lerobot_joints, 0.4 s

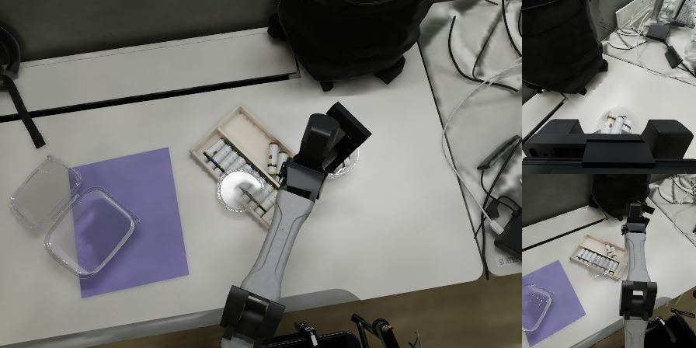R joints -32 159 153 -35 15 20, 559 -377 129, 49 -60 -63, -82 -56 -10, 39. Camera 251 -164 1089, 27 -5 -96, -18 -98 0
{"j1.pos": -31.6, "j2.pos": 158.8, "j3.pos": 153.4, "j4.pos": -35.1, "j5.pos": 14.8, "j6.pos": 20.0, "grip.pos": 53}

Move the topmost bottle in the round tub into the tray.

{"j1.pos": -31.7, "j2.pos": 166.0, "j3.pos": 156.0, "j4.pos": -33.6, "j5.pos": 14.9, "j6.pos": 18.9, "grip.pos": 55}
